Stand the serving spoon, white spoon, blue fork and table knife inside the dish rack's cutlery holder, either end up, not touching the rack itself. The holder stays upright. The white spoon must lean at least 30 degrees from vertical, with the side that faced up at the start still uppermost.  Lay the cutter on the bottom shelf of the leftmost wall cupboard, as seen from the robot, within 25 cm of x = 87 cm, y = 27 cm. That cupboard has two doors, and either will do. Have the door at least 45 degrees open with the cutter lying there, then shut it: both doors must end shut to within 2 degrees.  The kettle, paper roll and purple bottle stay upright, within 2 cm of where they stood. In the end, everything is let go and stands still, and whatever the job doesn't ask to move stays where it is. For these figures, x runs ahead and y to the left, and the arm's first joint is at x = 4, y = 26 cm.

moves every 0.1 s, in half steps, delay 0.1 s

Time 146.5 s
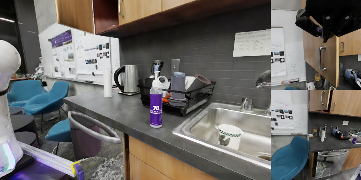C511 R373386479571544556439497579001e374409345

R493494529498492492498
R494494530498492492498
R491494525498492492498
R488494518498492492498
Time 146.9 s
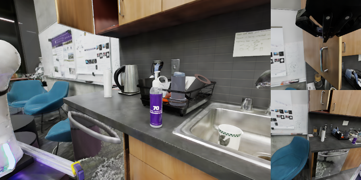C511 R375386481571544555440497580001e374409347

R486494514498492492498
R483494511498490492498
R483494511498490492498
R484496509497492491498
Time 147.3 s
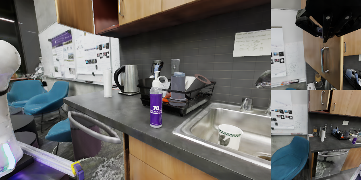C511 R375385482570544556439496579001e374409348

R487498506497492491498
R491500503497494493498
R494502501498496496498
hold
